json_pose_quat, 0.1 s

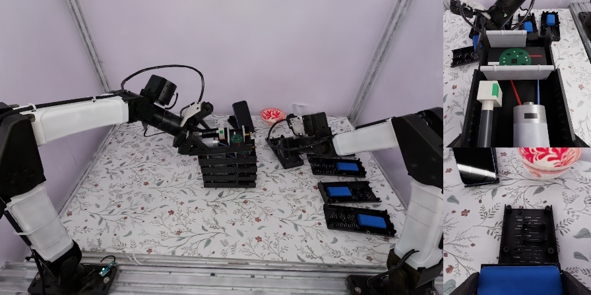R 469 -214 74, 72 29 -63, 35 -94 -2, 73. L 319 73 216, 5 -83 -55, -100 -4 -3, 84. Camera -186 2 643, 74 4 -67, 4 -100 -1
{"right": {"position": [0.469, -0.214, 0.074], "rotation": [0.086, -0.889, -0.158, -0.422], "gripper": 0.073}, "left": {"position": [0.319, 0.073, 0.216], "rotation": [0.318, 0.630, -0.615, 0.353], "gripper": 0.084}}

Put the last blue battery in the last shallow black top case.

{"right": {"position": [0.476, -0.220, 0.073], "rotation": [0.071, -0.890, -0.137, -0.429], "gripper": 0.057}, "left": {"position": [0.333, 0.062, 0.242], "rotation": [0.321, 0.597, -0.622, 0.392], "gripper": 0.071}}
